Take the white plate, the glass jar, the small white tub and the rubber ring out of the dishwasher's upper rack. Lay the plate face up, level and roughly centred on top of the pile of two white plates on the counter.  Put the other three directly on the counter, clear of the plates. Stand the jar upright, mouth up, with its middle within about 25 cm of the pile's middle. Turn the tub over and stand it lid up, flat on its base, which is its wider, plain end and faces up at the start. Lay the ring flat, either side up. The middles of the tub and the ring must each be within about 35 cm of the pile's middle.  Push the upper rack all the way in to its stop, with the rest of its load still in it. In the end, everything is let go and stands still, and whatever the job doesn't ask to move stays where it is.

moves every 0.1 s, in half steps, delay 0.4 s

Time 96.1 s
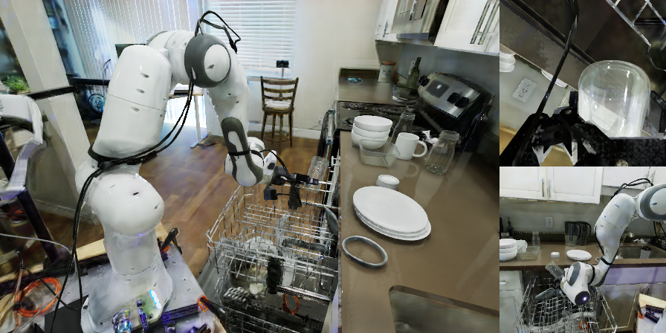C529 R566627450598521499490550586063e464513396

R559398449518526466490
R575428461515522472490e533516494
R589454467510518477490e548530502
R599480473510516479490
R604496484507514483490
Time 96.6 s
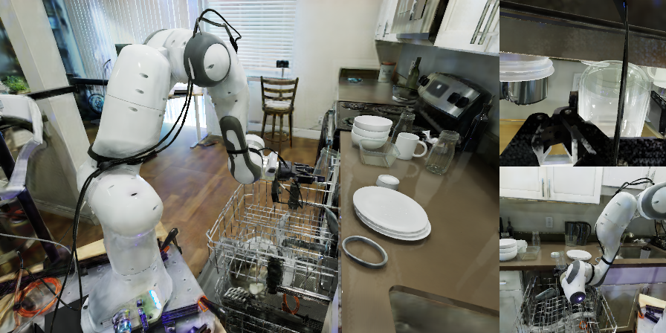C529 R570615444599507489510513599063e464513395

R599504496507510483490
R578504502503506485490
R569508502503504485490
R560510503502504486490
R556510503502504487490
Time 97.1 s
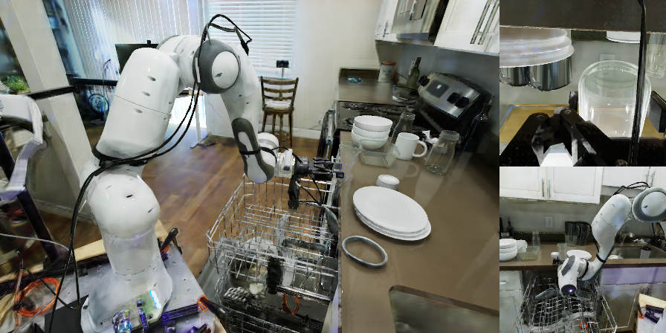C529 R586605436597495475525504597063e470516395

R548510502502502487490
R544506502502502487490e540538499
R530508502502500490490e535532498
R522510502503500492490
R513512504501498493490
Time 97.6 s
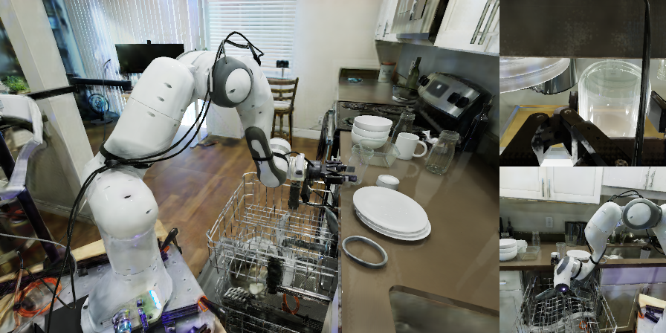C529 R596607436595491471529502596063e477523398

R508512507501498493490
R505512506501498493490
R505508506501498493490
R506502503501498493490
R505502504502498495490e519510488
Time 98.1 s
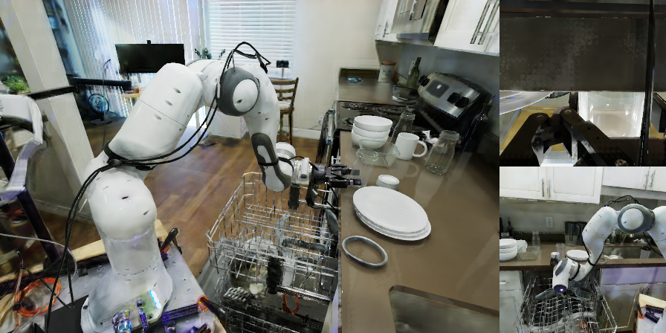C529 R601611435595490469531501595063e481528398

R505502504502498495490e519510488
R505502504
R505502502
R505502502
hold
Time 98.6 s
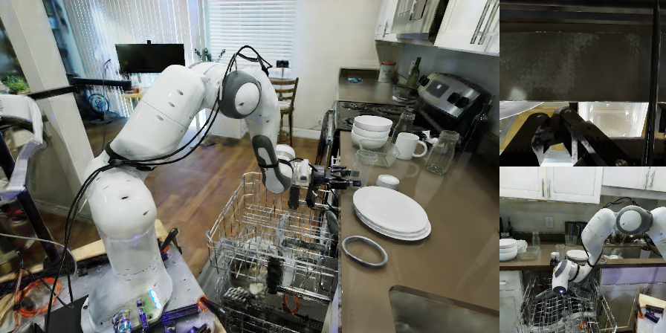C529 R601612435594488469531501595063e482530399

hold
hold
hold
hold
hold
